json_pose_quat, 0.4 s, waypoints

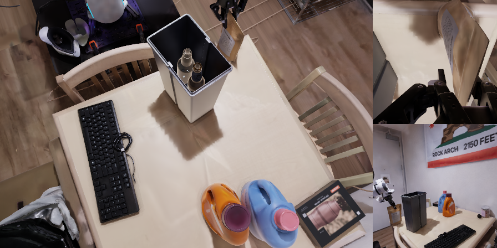R 406 374 193, 34 -2 -94, 1 100 -2, 35. Camera 897 -20 1023, -25 11 -96, 42 91 -1
{"arm": {"position": [0.406, 0.374, 0.193], "rotation": [0.172, 0.002, 0.985, -0.008], "gripper": 0.035}}

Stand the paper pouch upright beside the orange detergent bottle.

{"arm": {"position": [0.411, 0.383, 0.193], "rotation": [0.171, 0.004, 0.985, -0.002], "gripper": 0.000}}
